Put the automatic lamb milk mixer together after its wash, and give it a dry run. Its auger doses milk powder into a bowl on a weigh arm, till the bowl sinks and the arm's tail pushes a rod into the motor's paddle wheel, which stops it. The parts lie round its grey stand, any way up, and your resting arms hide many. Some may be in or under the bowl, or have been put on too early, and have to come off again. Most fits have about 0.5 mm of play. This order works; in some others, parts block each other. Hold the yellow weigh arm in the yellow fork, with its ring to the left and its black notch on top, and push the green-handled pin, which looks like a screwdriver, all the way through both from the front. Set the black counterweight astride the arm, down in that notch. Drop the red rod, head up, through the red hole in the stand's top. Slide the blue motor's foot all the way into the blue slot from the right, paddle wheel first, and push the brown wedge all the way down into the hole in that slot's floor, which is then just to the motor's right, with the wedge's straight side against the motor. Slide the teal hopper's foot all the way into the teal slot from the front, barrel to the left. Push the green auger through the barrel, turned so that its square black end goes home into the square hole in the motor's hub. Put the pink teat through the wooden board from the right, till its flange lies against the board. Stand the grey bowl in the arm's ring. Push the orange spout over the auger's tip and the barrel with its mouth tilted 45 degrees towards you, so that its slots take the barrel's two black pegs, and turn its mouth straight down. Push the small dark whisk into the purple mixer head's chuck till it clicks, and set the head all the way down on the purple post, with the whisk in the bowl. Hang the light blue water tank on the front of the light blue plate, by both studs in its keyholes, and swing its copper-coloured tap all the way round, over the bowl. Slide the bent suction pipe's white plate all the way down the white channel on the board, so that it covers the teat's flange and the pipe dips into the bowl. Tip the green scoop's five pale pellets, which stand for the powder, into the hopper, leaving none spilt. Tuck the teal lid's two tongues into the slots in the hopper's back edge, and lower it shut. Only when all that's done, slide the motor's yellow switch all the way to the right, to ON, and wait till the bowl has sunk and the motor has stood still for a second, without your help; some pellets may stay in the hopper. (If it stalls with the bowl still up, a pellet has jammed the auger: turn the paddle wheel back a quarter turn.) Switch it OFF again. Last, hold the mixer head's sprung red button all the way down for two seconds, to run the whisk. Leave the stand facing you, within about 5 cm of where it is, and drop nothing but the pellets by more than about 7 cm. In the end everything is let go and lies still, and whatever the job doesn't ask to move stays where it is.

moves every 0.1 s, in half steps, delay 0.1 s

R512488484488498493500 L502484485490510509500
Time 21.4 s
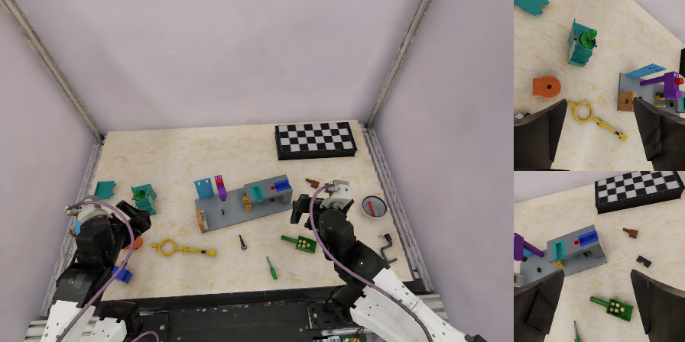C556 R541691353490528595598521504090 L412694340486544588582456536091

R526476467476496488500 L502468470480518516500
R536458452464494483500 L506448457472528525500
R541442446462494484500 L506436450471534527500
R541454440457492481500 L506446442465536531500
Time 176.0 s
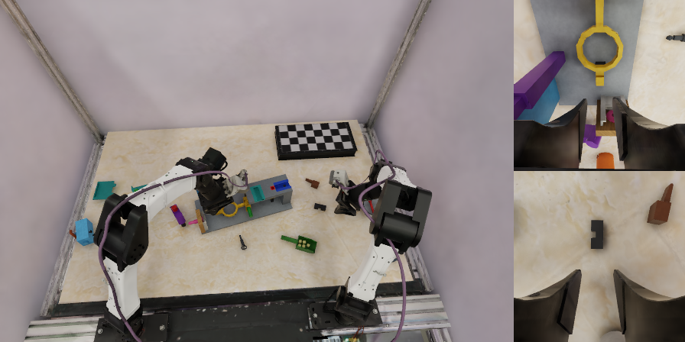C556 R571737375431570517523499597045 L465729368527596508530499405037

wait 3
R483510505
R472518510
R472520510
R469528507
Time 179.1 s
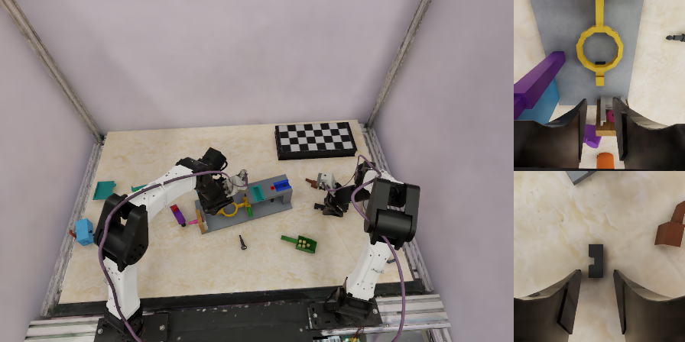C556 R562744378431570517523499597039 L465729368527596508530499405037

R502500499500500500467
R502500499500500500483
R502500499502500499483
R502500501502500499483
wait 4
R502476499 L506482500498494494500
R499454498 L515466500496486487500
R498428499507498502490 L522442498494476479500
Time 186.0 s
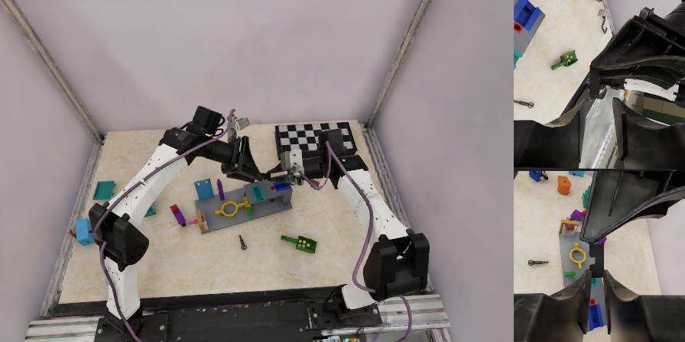C556 R509679369403526503492457590018 L501674365587549501547418468037

L506520515501496504500
L504520513502496506500
L504520513502496506500
L504520513502496506500
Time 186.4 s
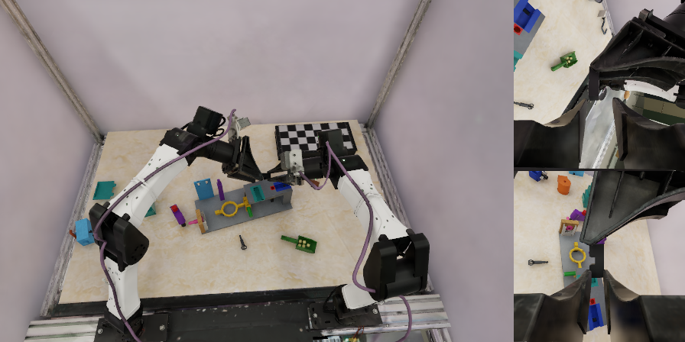C556 R509679369403526503492457590018 L502675365587549502547418468037

L505518511
L505514509
L502510506
hold
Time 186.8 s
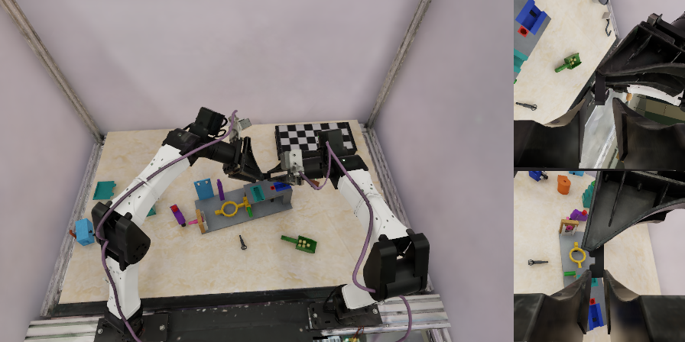C556 R509679369403526504492457590018 L502677366586551503550419468037

L498496501
L500496500
L500496500
L500496500
L499496498
L500496500
L500496500
L500496500
L500496500
L500496500
L499496498
L499496498
L500496500
L500496500
L500496500
L500496500499500498464
L500496500499500498464
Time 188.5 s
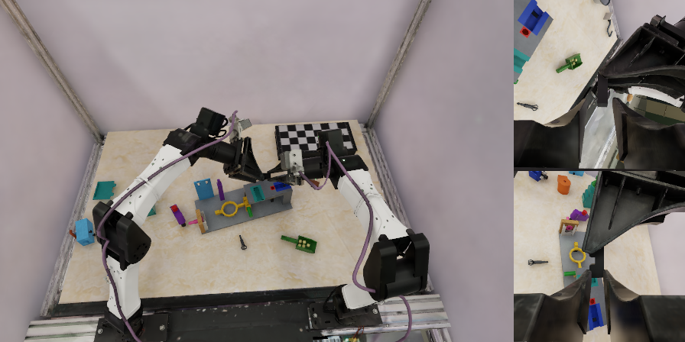C556 R509679369404526504492457590018 L502678367586552503550419468030

L500496500499500498477
L498498501500500500489
L498498501500500500489
L500498500500500500489
L498498501
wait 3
R500500500500500500526
R502500501500502500526
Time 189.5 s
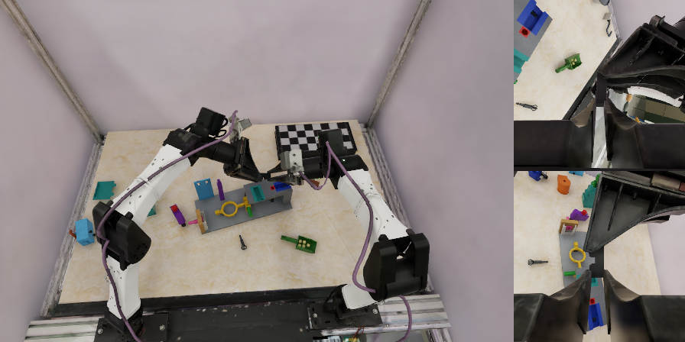C556 R509679369404526504492457590018 L502677367586551503550419468013

R502500501500502500524
hold
R506500500
R515498500
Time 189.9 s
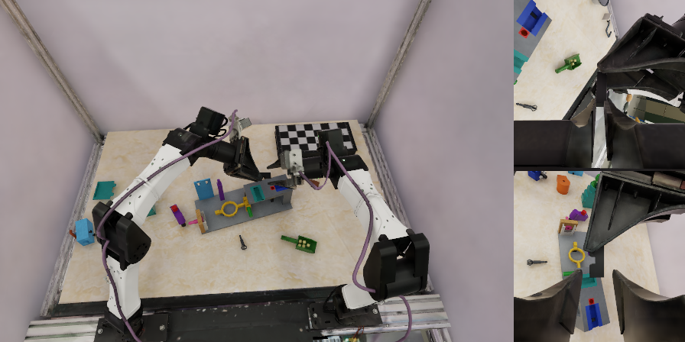C556 R509678369403526504492456590043 L502677367586551503550419468013

R522496498
R530494497
R524494495
R518496491
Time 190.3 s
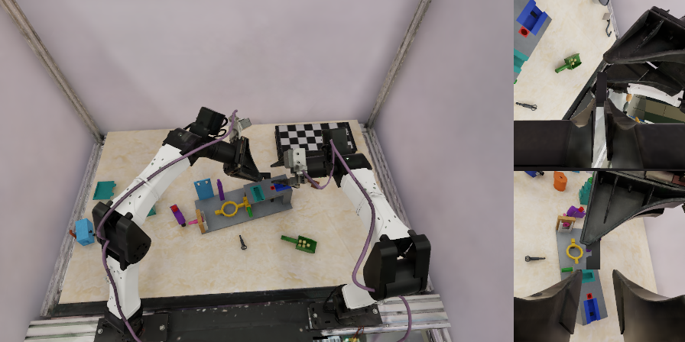C556 R512677370404527506493455589043 L502677367586551503550419468013

R515500487494496502500
R515500487494496502500
R518500491493496504500
R518500489493496504500
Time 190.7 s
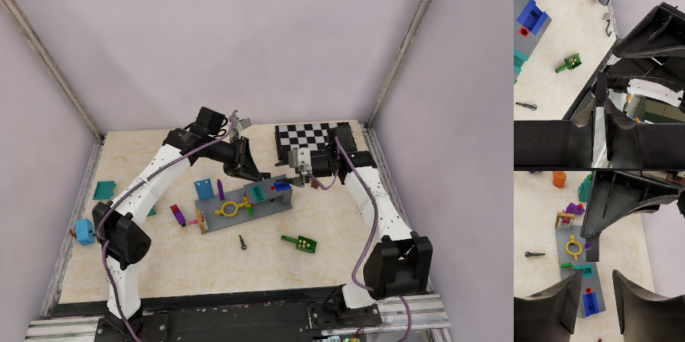C556 R515676370404528507493454589043 L502677367586551503550419468013

R516502489493494504500
R509504489493494504500
R503504489493494504500
R499504490491496505500
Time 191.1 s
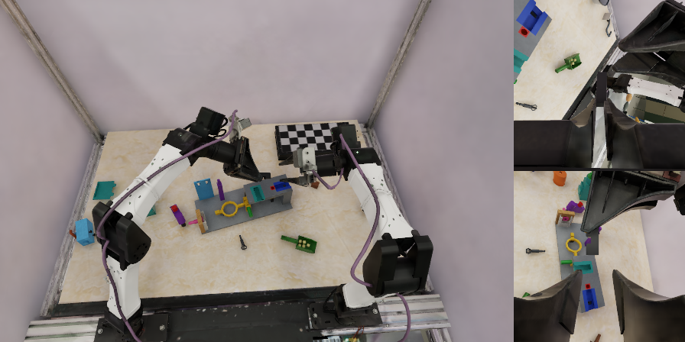C556 R517676370404528507493454588043 L502677367586551503550419468013

R499502490491496505500
R498502492491496505500
R498502492493496504500
R498502494493498504500
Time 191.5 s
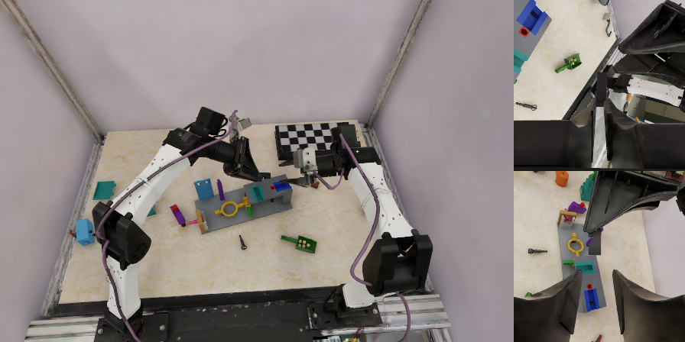C556 R517676369404528505492455589043 L502677367586551503550419468013

R501502496
hold
hold
R510508497493514506500 L506512498508490506490
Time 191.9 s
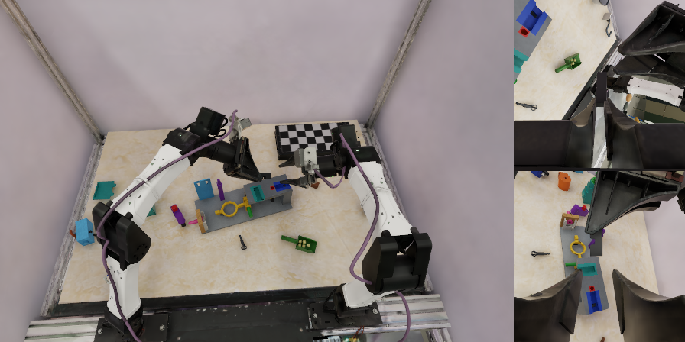C556 R517676369404526504492457590043 L502677367586551503550419468013

R522512496488526510500 L510524497518478513490
R531516493483538513500 L513538494527466521490
R535500498486544515500 L519518492540460522490
R533492507488548516500 L523492501553458518490
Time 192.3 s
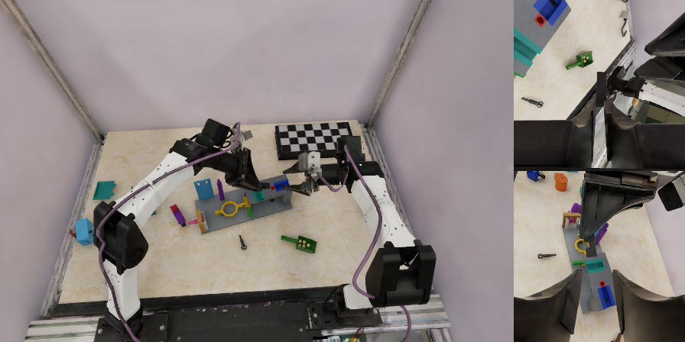C556 R520680366404523512504465594043 L503689364579561508560425473013

R533498513486550515500 L523486514556454515490
R537506518483554513500 L521498521556452515490
R540506522483556513500 L517512524553448516490
R544506522481558514500 L517520522553448518490
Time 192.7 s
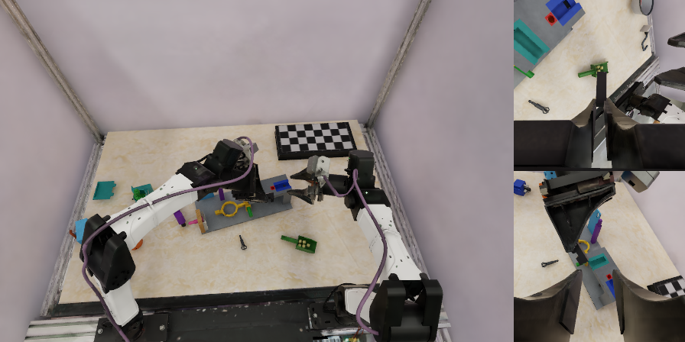C556 R525681363406518529524475594043 L507695358568567529573439469013

R546506522481560514500 L515516523553446516490
R548508521481562514500 L514510525555446515490
R549510519481562514500 L512504526556444513490
R551512518482562516500 L508502529557444510490
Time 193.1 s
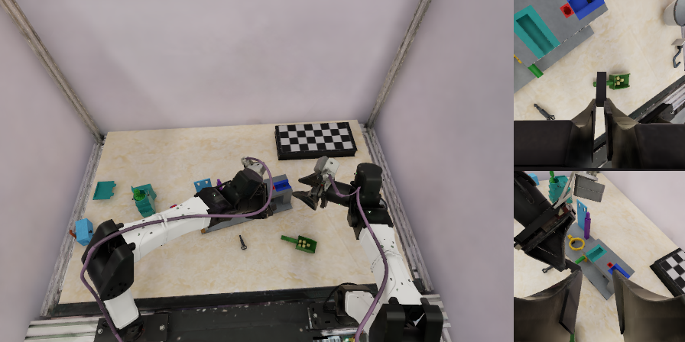C556 R530683363413517547545487588043 L510707354552570549586456472013

R551512518482564516500 L508510529555442511490
R553516518482564516500 L505522530554442513490
R553516518482564516500 L501536531551442516490
R555516515482564516500 L494544529549442519490
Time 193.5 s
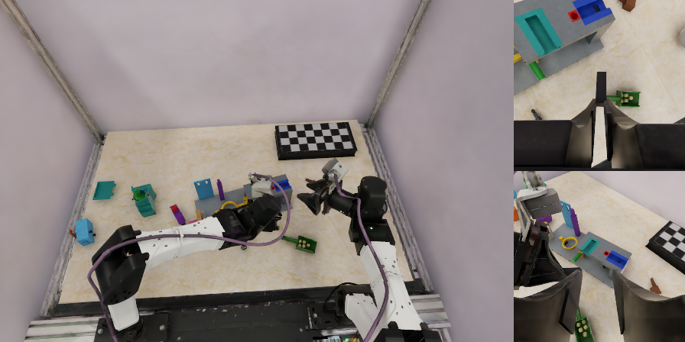C556 R535685361425518564565500576043 L514713353535561571593470480013

R555518515480564516500 L488540529549442519490
R556524513478564517500 L484528532549442517490
R559528510476564517500 L487514535551444516490
R557532508474564518500 L491492540551446512490
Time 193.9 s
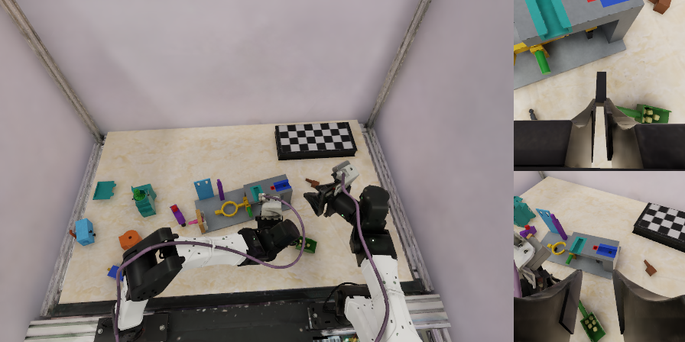C556 R542686361441519579581511558043 L515727353513553584599487493013

R558534506474562518500 L488482539551450512490
R557534504474564518500 L479480535548452513490
R559536503476564517500 L472482531544456516490
R547528505483552513500 L468482532541458517490
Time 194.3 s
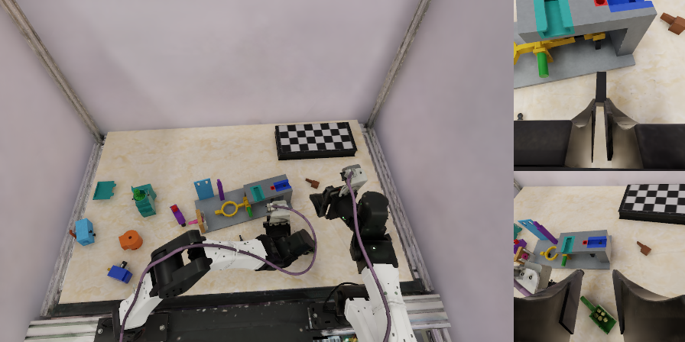C556 R547689359458526587590523536043 L516732357495540592599493509013

R538522508490538507500 L465480531539462520490
R530516510497526503500 L465476529539464518490
R524508510501520502500 L464472527537468518490
R520506511502516501500 L461468530532472516490
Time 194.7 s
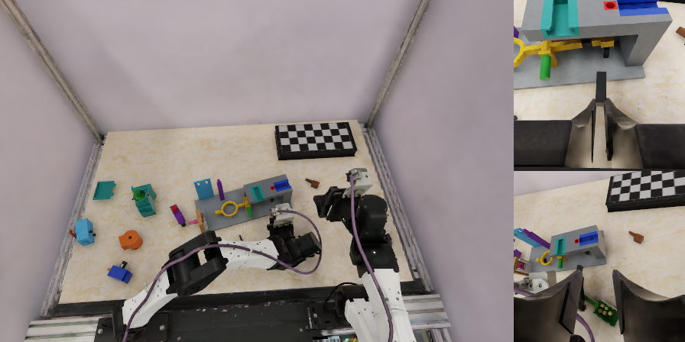C556 R550691358468530590593529523043 L516735361481529594598497520013

R520504511504516499500 L461462537527478513490
R518502511504514499500 L463458538524482512490
R514494511508510498500 L464458540521486508490
R507488510508506500500 L463460538519486509490
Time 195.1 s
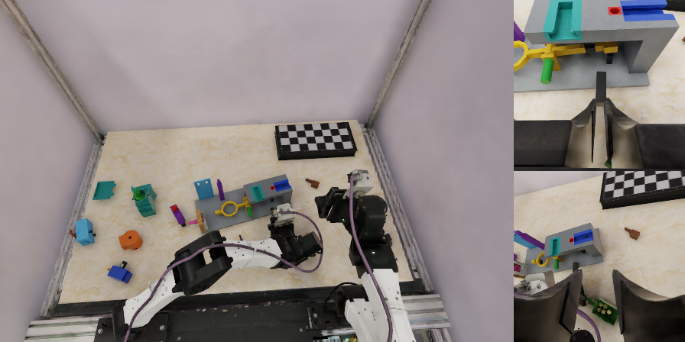C556 R551693358473532591594529518043 L515736364477525594597498524013

R502486508508502500500 L466466527517488509490
R499490504 L471458523517488508490
R498494501 L473458522517488508490
L469458524517488508490
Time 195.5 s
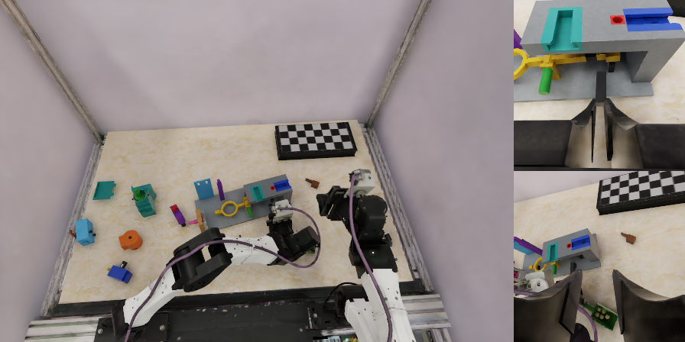C556 R552692360475529592594529516043 L514736367476523594597499525013

L468460526516488506490
R498504499 L466460520514486506490
R498504499 L473456514514486504490
R498504499 L478454509514488504490
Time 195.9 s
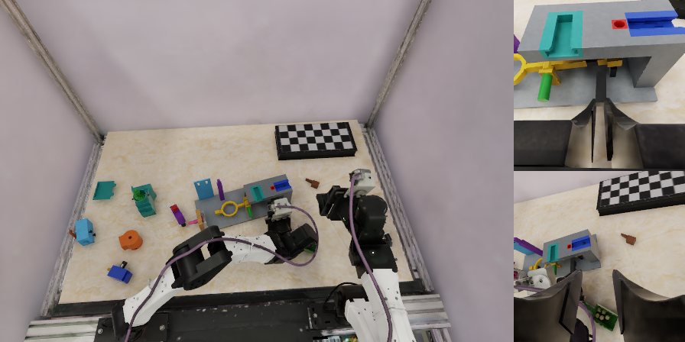C556 R552692360475529593594528516043 L512737369476522595597500525013

L479456508514488504490
L479456508514488504490
L479456506514488504490
L479456506513488502490
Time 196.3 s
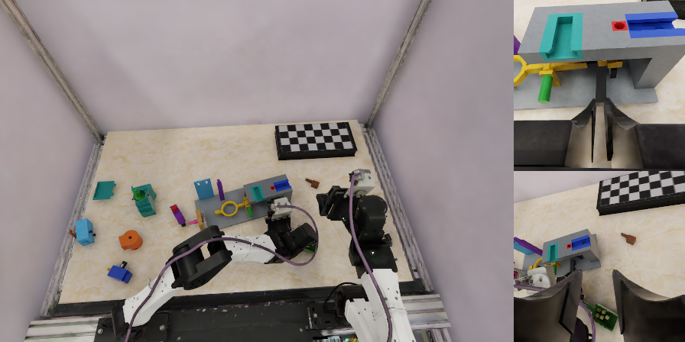C556 R552692360475529593594529516043 L512737370475521595597501525013

L481460506513488500490
L485464505510490499490
L489470505508494500490
L495478504506496498490
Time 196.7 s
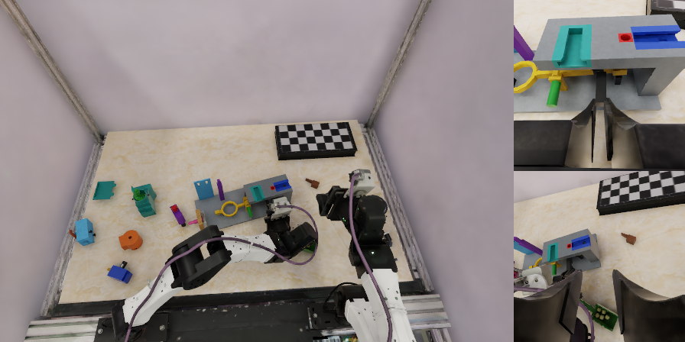C556 R552692360475529592594529517043 L510733370471517594596501529013

L498490501
L499504498
L499512498
L501512498
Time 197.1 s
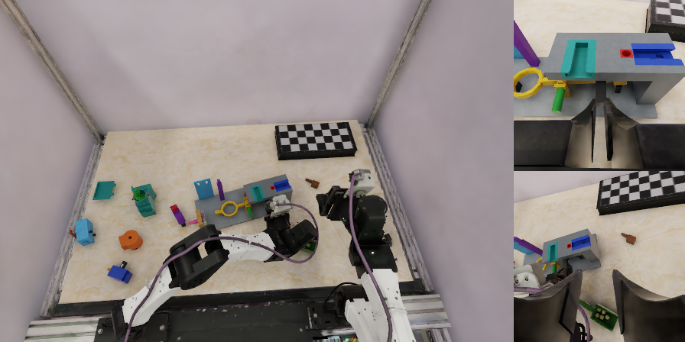C556 R552692360475529592594529517043 L510730371470514594595499531013

L501512498
L501512498
L501510498
L501510498
L502508499
L504508499
L504508499
L504508499
L504506499
L502506499
L502506501
L501506502
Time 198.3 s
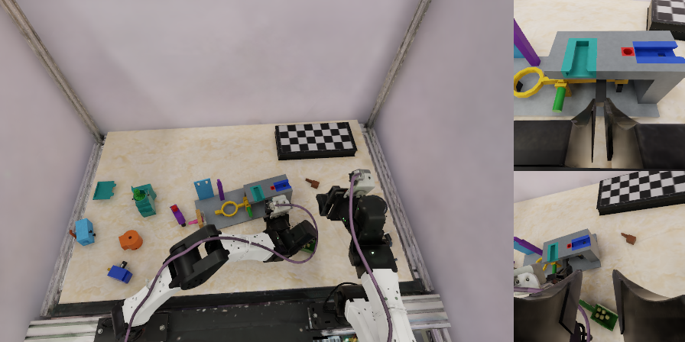C556 R552692360475529592594529517043 L510730371470515594595500531013

L499506504
L497506505
L496506507
L492508509
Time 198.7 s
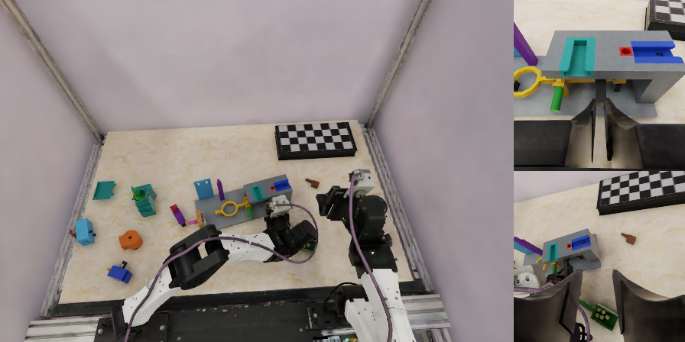C556 R552692360475529592594529517043 L510731371471515594595498530013

L492506509
L492506507
L495504506
L495504504
